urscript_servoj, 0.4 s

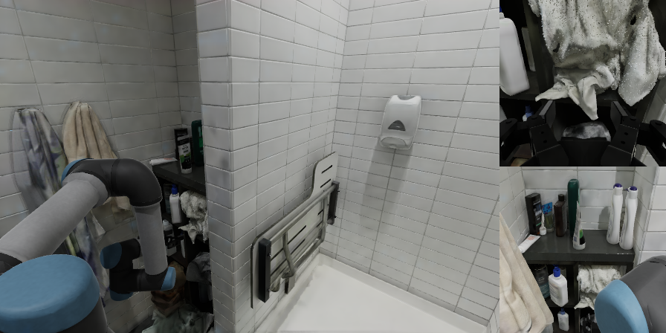R joints -148 -7 97 -252 -126 11, 544 333 -109, 96 -8 -26, -8 -100 0, 66. Camera -98 -383 536, 83 45 -34, 48 -88 0
servoj([-2.5778, -0.1148, 1.6983, -4.3984, -2.1919, 0.1934])
rq_move(58)

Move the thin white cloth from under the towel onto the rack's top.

servoj([-2.6028, -0.0927, 1.6514, -4.3773, -2.1724, 0.1859])
rq_move(57)
